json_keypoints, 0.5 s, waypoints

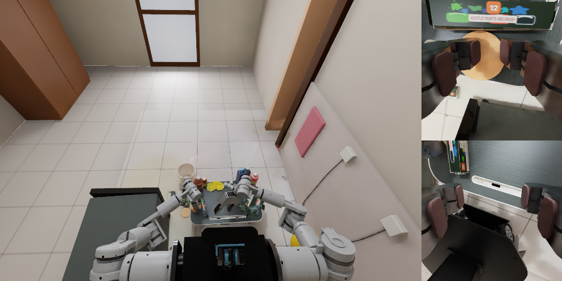R 424 -68 126, -6 26 -96, 23 -94 -27, 101. L 490 122 34, 4 -13 -99, -97 -23 -1, 41. Camera -86 66 1549, 65 -3 -76, -3 -100 2
{"right": {"points": [431.7, -98.5, 241.3, 409.9, -11.0, 141.6, 438.2, -124.2, 109.5]}, "left": {"points": [485.9, 137.1, 152.8, 460.8, 114.8, 33.7, 519.9, 128.7, 34.1]}}

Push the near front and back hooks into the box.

{"right": {"points": [429.2, -96.8, 239.1, 406.9, -9.2, 139.7, 435.1, -122.3, 107.3]}, "left": {"points": [486.0, 137.3, 152.9, 461.3, 115.1, 33.7, 519.5, 128.9, 34.1]}}
